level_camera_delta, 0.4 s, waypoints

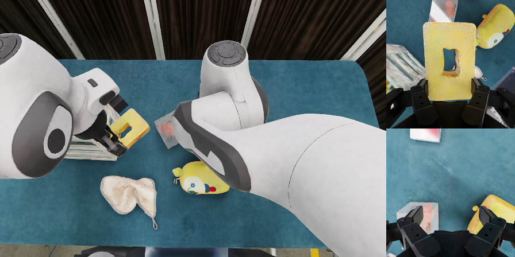R 54 684 278, -1 100 0, 52 0 -85, 85. L -197 557 180, 12 99 -2, 70 -10 -71, 59. Camera 841, -1 94 35, 100 1 0

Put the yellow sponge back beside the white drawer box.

R390520525500500499501 L400480430499449499460
